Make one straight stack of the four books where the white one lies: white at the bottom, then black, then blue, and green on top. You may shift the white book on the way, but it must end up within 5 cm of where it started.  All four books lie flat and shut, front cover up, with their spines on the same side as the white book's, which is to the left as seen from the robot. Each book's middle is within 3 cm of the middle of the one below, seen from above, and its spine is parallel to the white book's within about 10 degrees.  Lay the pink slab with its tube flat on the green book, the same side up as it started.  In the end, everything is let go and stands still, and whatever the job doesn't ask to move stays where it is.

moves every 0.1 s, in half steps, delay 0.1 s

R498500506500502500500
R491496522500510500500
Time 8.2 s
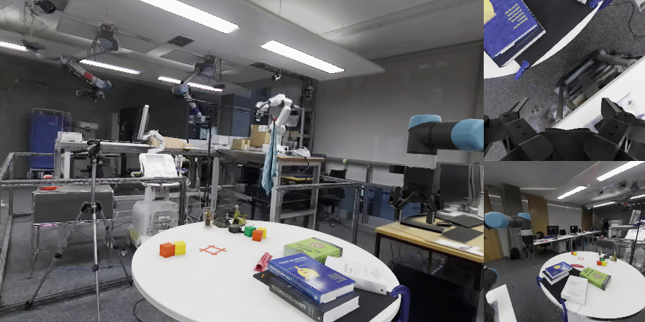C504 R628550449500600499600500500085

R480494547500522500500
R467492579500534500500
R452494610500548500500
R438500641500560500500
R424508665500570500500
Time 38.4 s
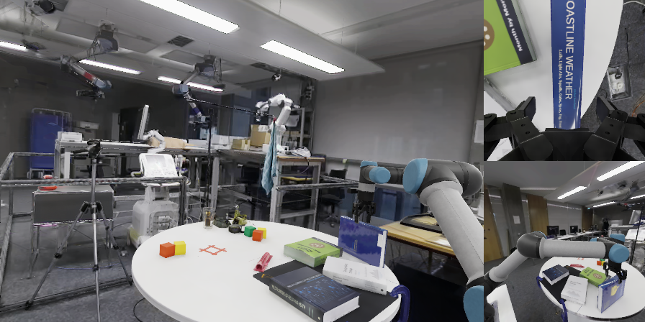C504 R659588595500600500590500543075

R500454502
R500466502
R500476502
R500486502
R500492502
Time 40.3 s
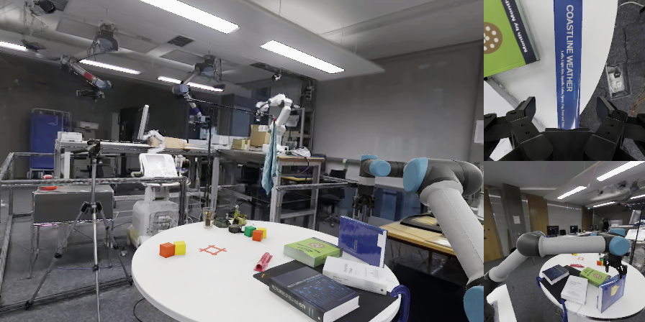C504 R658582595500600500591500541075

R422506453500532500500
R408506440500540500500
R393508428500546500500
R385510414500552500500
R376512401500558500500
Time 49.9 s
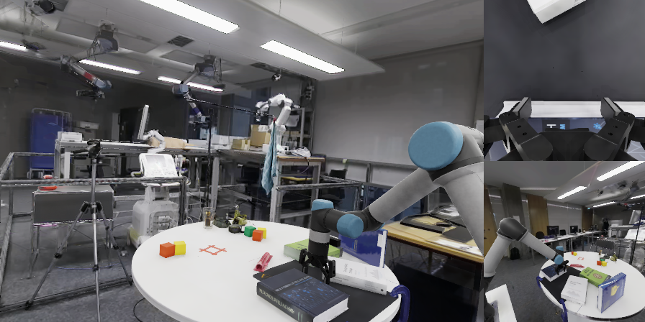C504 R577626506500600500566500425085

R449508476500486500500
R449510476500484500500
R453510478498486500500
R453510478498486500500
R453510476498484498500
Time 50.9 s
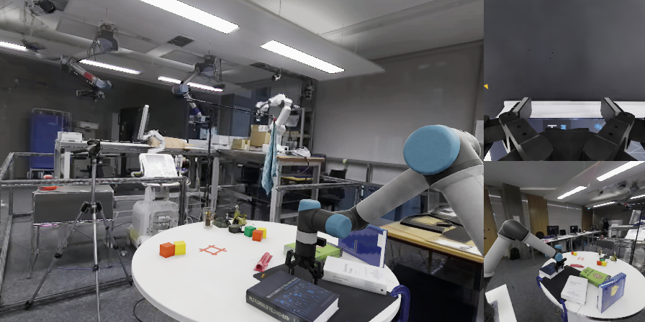C504 R563626501500600500577500436085

R455508476498482500500
R455508474498482500500
R453508472500480500500
R451510472500480500500
R451510470500478500500
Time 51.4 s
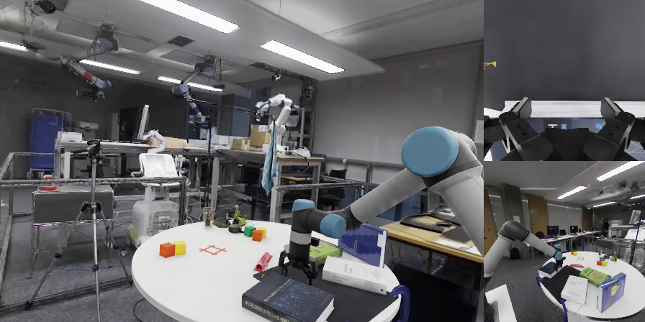C504 R557626498500600501582501443085

R451510470498478498500
R461510476498482498500
R461510474498482498500
R461510474498482498500
R459510470498480500500
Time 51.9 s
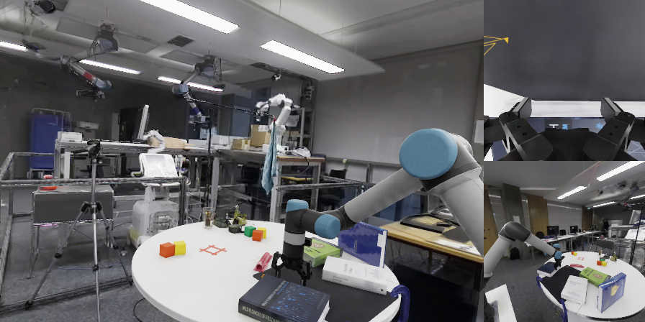C504 R551626495500600501587500451085

R457510468498480500500
R457510466498478500500
R457510466498478500500
R457510464498478500500
R456510462498478498500
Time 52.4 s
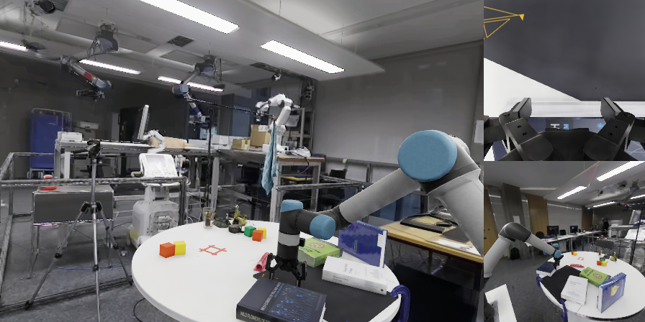C504 R546626492500600501592501461085

R456510462498478498500
R456510460500478498500
R458510460500478498500
R460510462500478500500
R462510461498478500500
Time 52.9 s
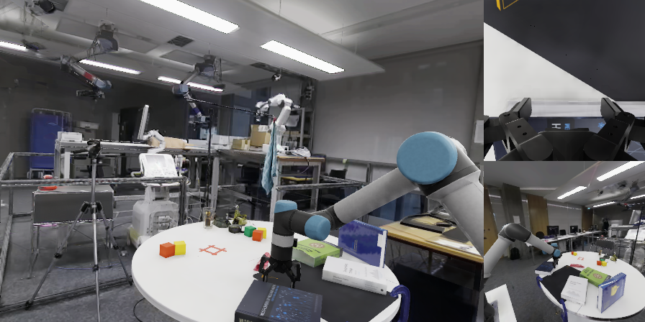C504 R540626487500600501596500471085

R462510459498478500500
R462510457498476498500
R462510455498476498500
R462510455498476498500
R466512459498478498500
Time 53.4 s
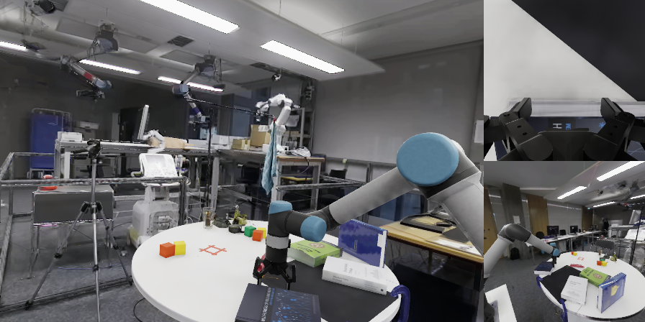C504 R534626483500600501598500482084

R475512465498484500500
R483512471498490500500
R489512476498494500500
R493512482
R495512484
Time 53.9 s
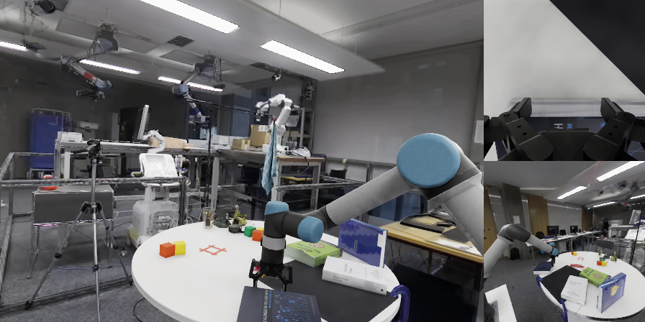C504 R532626480500600501599501488085

R497512486
R498500492
R500490496
R500480502
R500468506
R500464512
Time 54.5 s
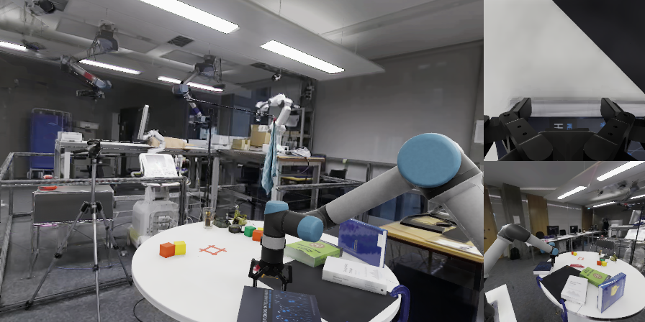C504 R532625479500600500599500488085

R500458510
R500454508
R500452506
R500450504
R500448502
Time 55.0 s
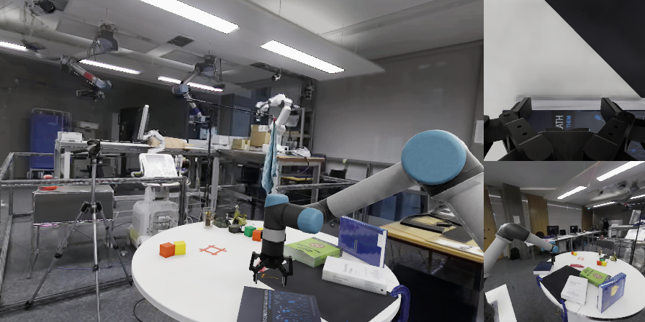C504 R532619481500600500599500488085

R498454502
R498466500
R498478500
R498486500
R500492500
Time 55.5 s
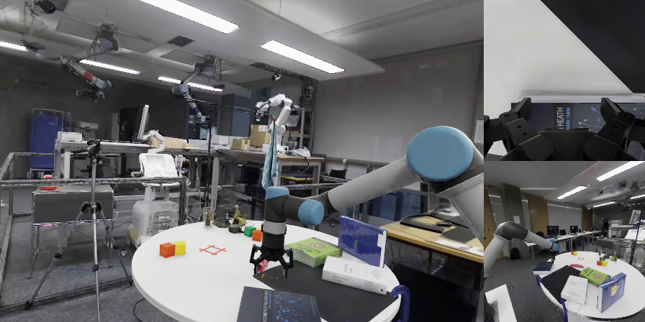C504 R532613481500600500599500488085

R500496500
hold
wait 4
R504512502
R510522502
R516534503
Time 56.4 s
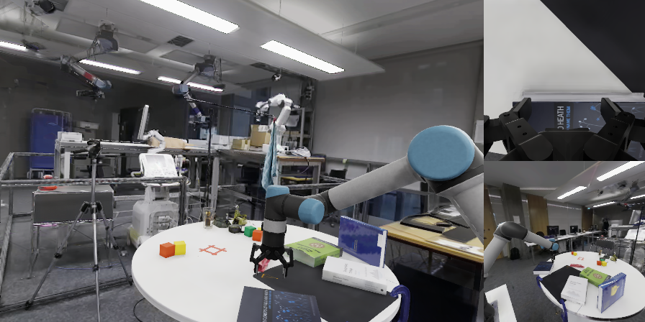C504 R532613481500600500599500488085

R520542503
R524548503500502498500
R524550501
R520552501
R518556499
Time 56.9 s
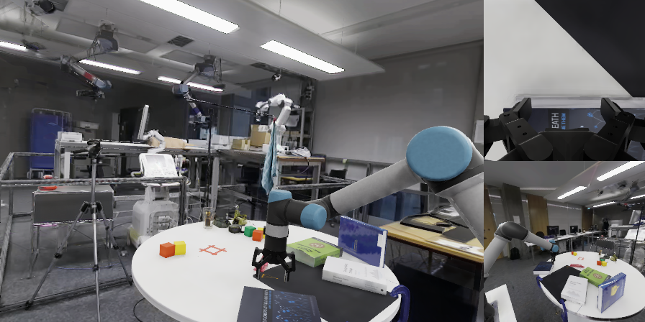C504 R534617481499600500599501488085

R514558499
R512560500
R512562500
R510558498
R508546492
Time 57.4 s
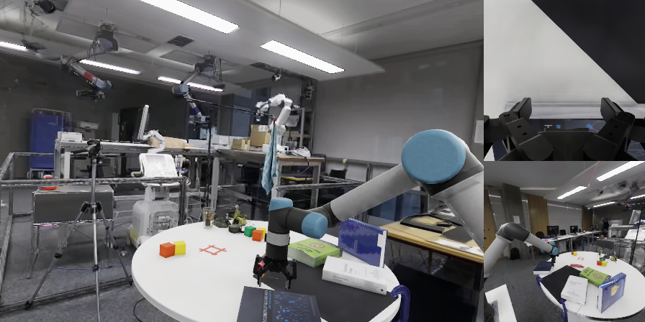C504 R535624482499600501599501488085

R505534486
R505524482
R503518478
R503514474
R501512474
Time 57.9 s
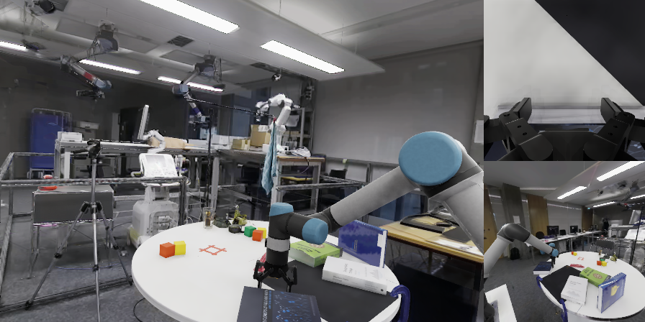C504 R536628480500600500599500488085

R501510478
R501506484
R500506488
R500506488
R500494494
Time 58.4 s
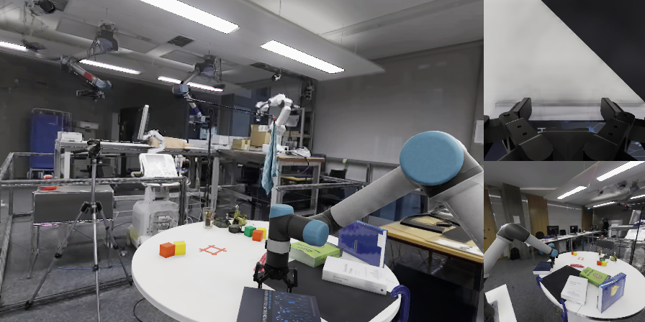C504 R536628478500600501599500487085

R502482498
R502472502
R502462504
R502460508
R500456508
R500454506
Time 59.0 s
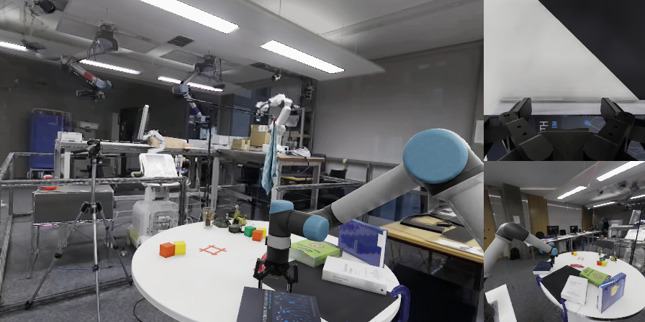C504 R536623479500600500599500488085

R500452504
R500450502
R500448502
R500456502
R500468502
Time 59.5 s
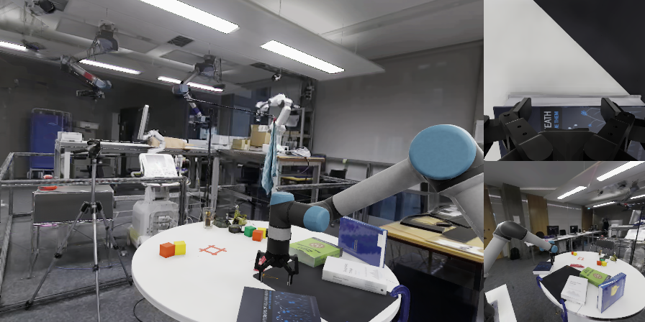C504 R536616479500600500599500488085

R500480502
R502490502
R502494502
hold
hold
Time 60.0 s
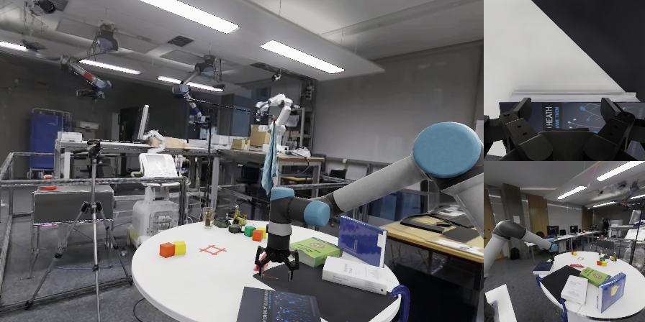C504 R536614479500600500599500488085

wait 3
R498502490502496498500
R495504468508484492500
R491502434513464481500
R488500394523442469500
R486492356530418459500
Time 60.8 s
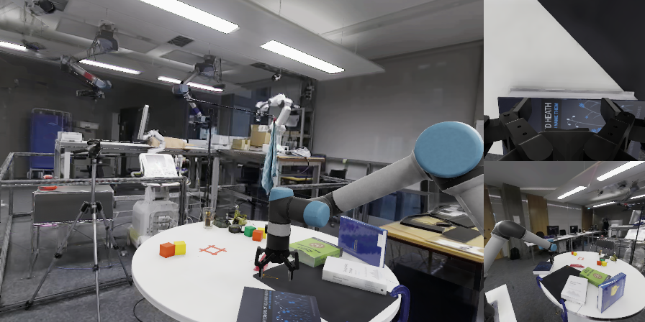C504 R535613475504600504600496496085

R485482324538398448500
R486468302546382440500
R488452286551372432500
R487434278555366428500
R487420278559366428500
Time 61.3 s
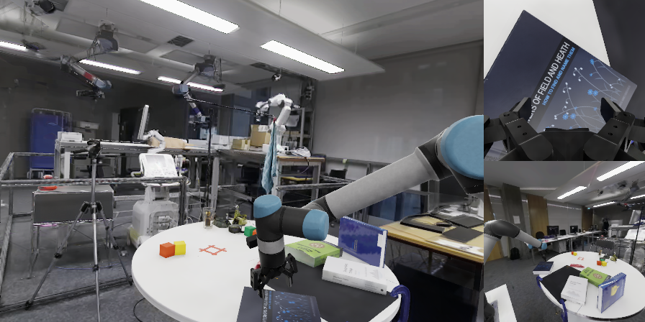C504 R533609448522592534582464545085

R487408282559372428500
R490404294559382434500
R491406312556396440500
R494416342548416450500
R495436380537438463500
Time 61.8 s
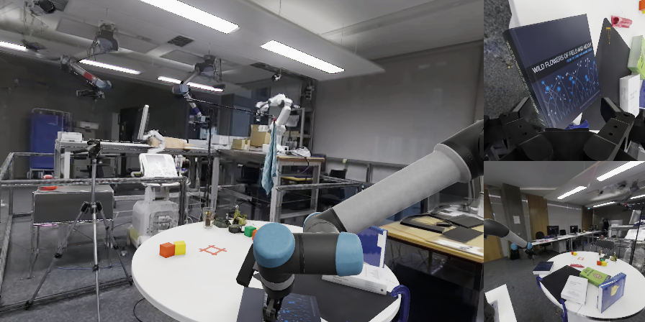C504 R531596418517568571526427563085

R499458420523460475500
R500476452513476485500
R501488474508488492500
R501496486504494496500
R502498492
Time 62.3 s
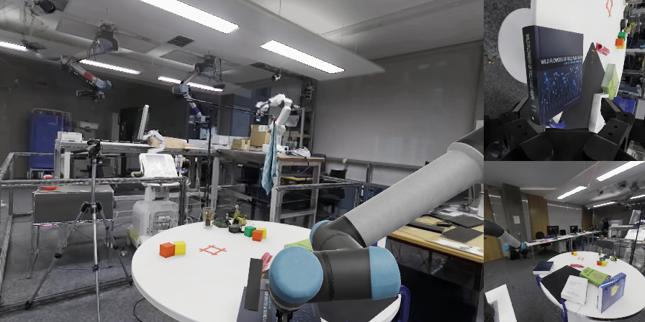C504 R531590409511559580509419559085

R502500494
R502502496
hold
hold
hold
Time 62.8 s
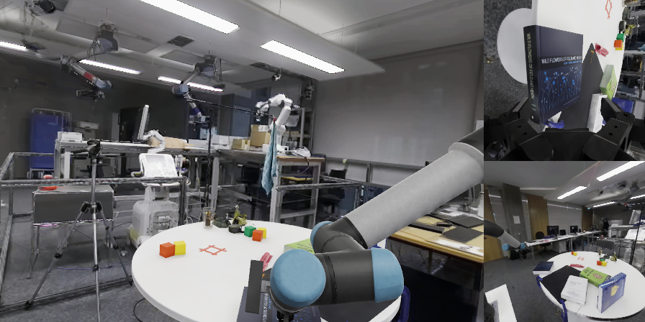C504 R531590408511559580507419558085

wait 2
R498522512506500500500
R495578534524502497500
R498646558546502494500
R507706576566500491500
R519728577574496491500
R525702563564494491500
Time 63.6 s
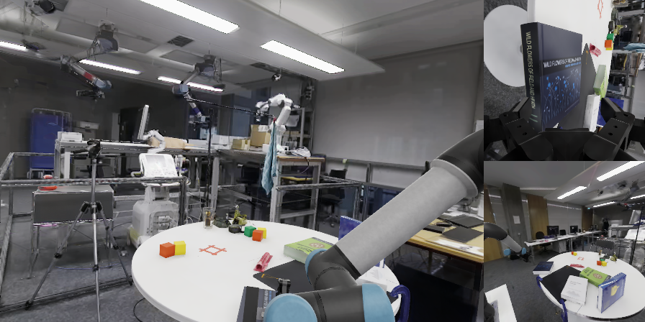C504 R531608415512541590506409541085

R524646543546494494500
R519592525528496497500
R513550514514498497500
R508528508508500500500
R504516506
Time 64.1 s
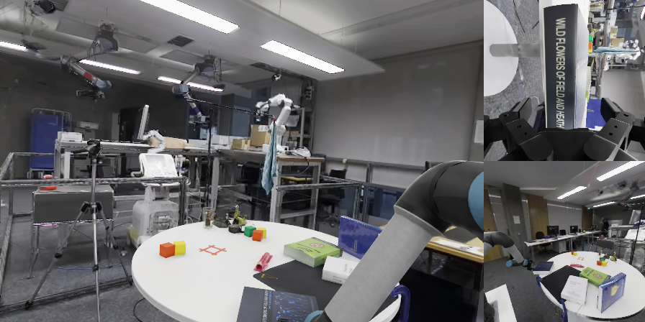C504 R533625419511523597503403523085

R502510504
R502508504
R500504502
hold
hold
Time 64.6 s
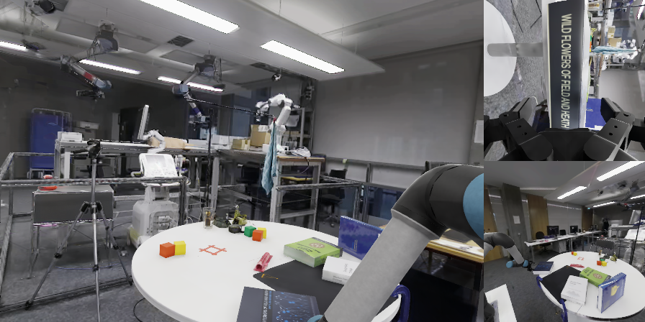C504 R534626420511522597503402522085

hold
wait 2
R500498512
R503500524
R503500536
R506502542
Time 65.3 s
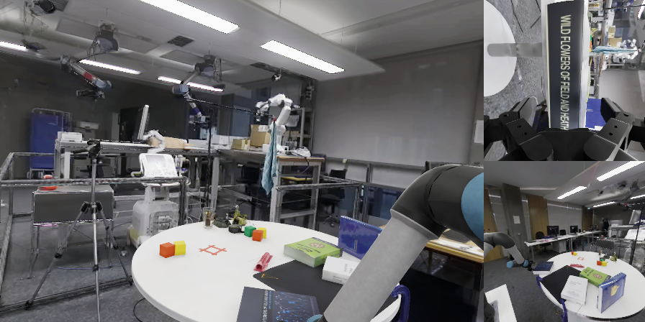C504 R534626421511522597503402522085

R508504546
R508504542
R508506544
R508506544
R510506546
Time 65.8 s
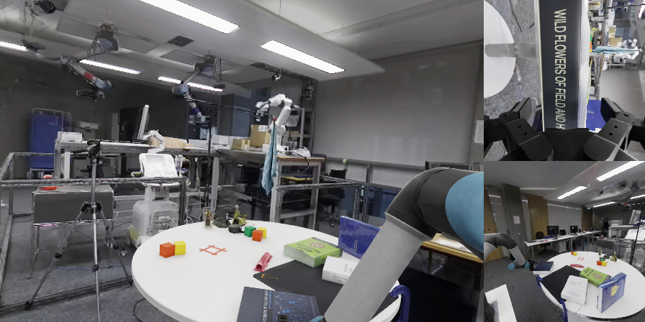C504 R534626428511522597503403522085

R510506548
R510506548
R510506542
R507504532
R507504520
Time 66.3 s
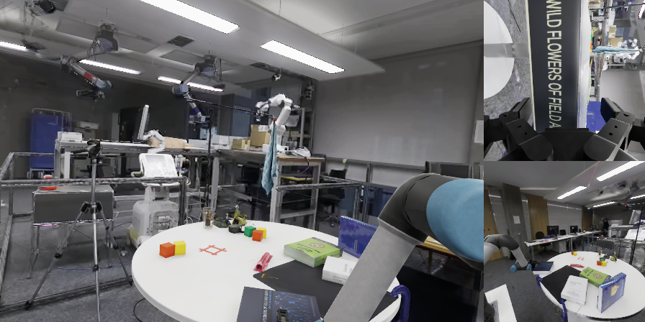C504 R535627435511522597503403522085

R504502512
R504502506
R504502502
R504502500
R504502500500500498460
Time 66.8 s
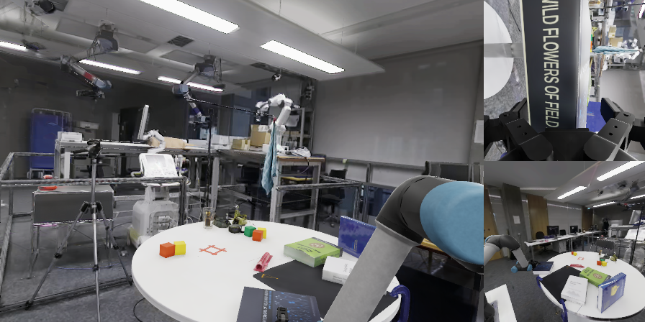C504 R535627436511522597503402522085

R502502500500500498460
R502502500500500498460
hold
R500500500500500500460
R500500500500500500460
